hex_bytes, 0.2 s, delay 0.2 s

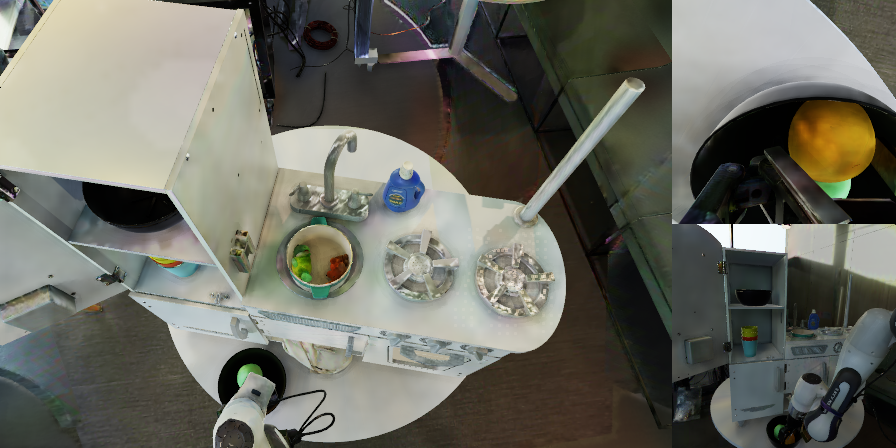R -211 1161 93, -11 95 29, -95 -1 -33, 68. Camera 1210, 0 89 45, 100 0 0

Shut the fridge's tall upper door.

7D77FF7688008008003C8
